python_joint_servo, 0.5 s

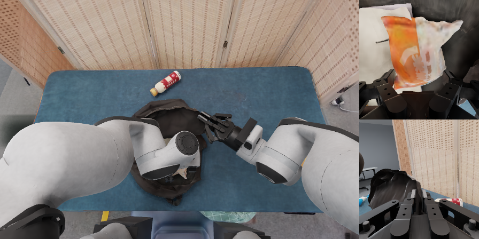R joints -4 -4 2 -164 121 103 159, 434 -71 234, 57 82 -4, 81 -58 -12, 10. L joints 5 9 -38 -156 34 148 -22, 295 67 36, -2 26 -97, -100 -6 1, 76. Camera 149 -22 856, 40 5 -91, 5 -100 -4
right.servo_j([-0.064, -0.074, 0.033, -2.863, 2.110, 1.801, 2.774])
right.gripper.move(0.010)
left.servo_j([0.089, 0.148, -0.662, -2.714, 0.587, 2.586, -0.391])
left.gripper.move(0.076)

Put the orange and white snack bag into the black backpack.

right.gripper.move(0.000)
left.servo_j([0.080, 0.154, -0.654, -2.708, 0.597, 2.586, -0.401])
left.gripper.move(0.077)
